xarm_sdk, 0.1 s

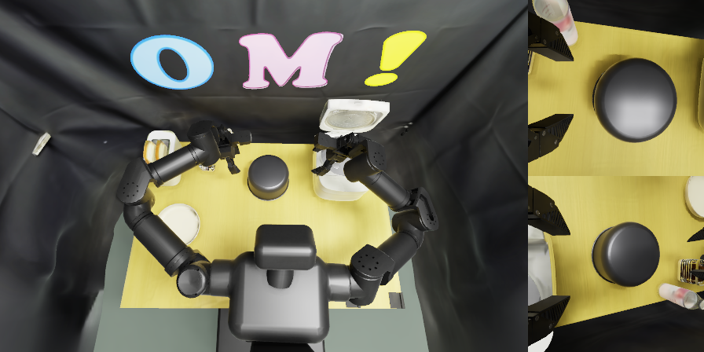R 471 -160 228, 11 41 -90, 99 -11 7, 87. L 483 165 178, 4 -21 -98, -100 -7 -3, 78. Camera -25 44 1283, 38 0 -93, 2 -100 0
right.set_servo_cartesian([470.8, -159.8, 228.5, 175.7, -25.0, 85.7])
right.set_gripper_position(689)
left.set_servo_cartesian([483.4, 165.3, 177.7, -178.4, -12.0, -86.5])
left.set_gripper_position(616)

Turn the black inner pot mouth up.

right.set_servo_cartesian([476.1, -118.5, 183.7, 178.2, -22.3, 91.7])
right.set_gripper_position(628)
left.set_servo_cartesian([463.4, 143.0, 153.9, -179.8, -25.3, -84.8])
left.set_gripper_position(633)
